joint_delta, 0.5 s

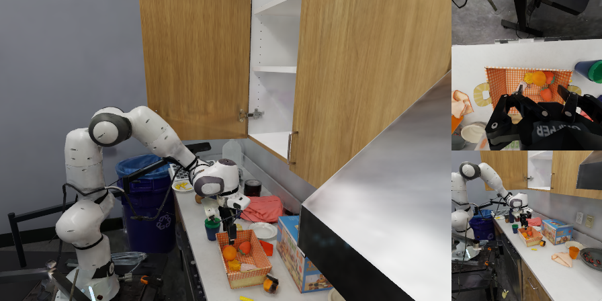R joints -4 4 20 -136 2 142 0, 489 152 147, 2 6 -100, -26 96 5, 88. Camera 487 -865 841, -1 96 -29, 100 1 0

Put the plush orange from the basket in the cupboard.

R506539503526490502515499
